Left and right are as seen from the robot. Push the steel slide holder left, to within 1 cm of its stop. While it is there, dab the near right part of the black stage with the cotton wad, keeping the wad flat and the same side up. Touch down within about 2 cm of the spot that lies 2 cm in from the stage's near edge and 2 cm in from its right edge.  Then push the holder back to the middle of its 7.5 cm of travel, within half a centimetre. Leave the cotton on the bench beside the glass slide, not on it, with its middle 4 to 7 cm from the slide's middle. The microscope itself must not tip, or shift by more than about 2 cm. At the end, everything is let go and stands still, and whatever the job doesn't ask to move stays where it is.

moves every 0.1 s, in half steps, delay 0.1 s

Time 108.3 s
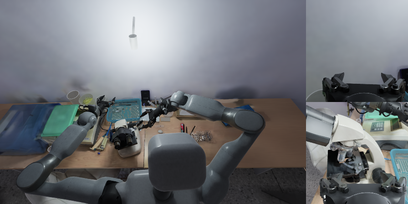C551 R470707375422562487484499599089e601636330 L411704435520528594598501478089e365672282

hold
hold
hold
hold
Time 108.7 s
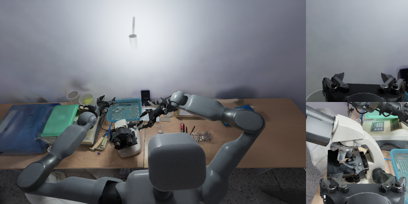C551 R470707375422562487484499599089e601636330 L411704435520528594598501478089e365672282

hold
hold
hold
hold
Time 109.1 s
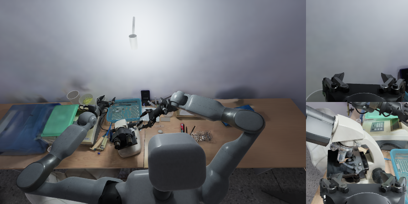C551 R470707375422562487484499599089e601636330 L411704435520528594598501478089e365672282

done
